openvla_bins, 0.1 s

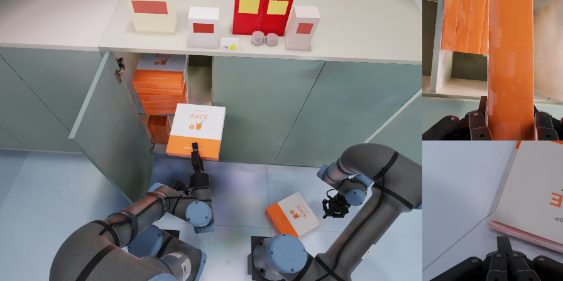R 626 416 1334, -35 76 55, -73 -59 35, 0. L -60 27 971, -12 -93 36, -13 -34 -93, 41. Camera 1454, 0 -52 -86

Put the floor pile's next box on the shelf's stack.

128 128 128 128 128 128 0 115 122 114 136 126 119 6
